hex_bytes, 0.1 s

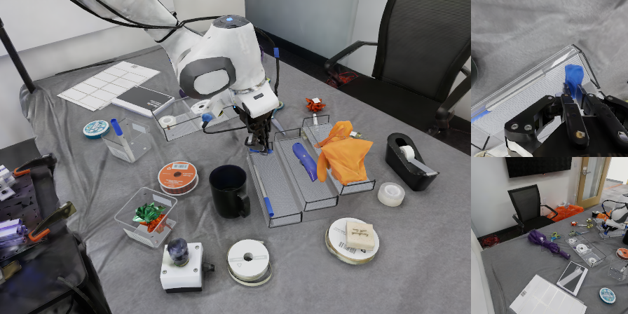R 44 549 646, 19 98 6, 38 -13 92, 15. Camera 601, -4 66 75, 100 6 0

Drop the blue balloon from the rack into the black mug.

7D77D76F882D7F3883FEF
